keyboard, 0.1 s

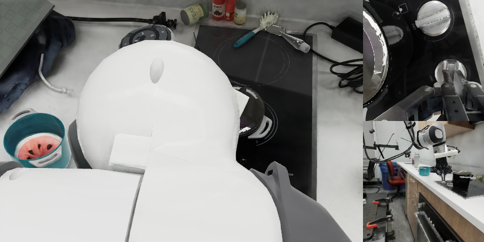R -3 720 515, 16 98 15, -48 21 -85, 11. Camera 755, -2 76 65, 100 3 0

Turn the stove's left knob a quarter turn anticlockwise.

> q3 l1
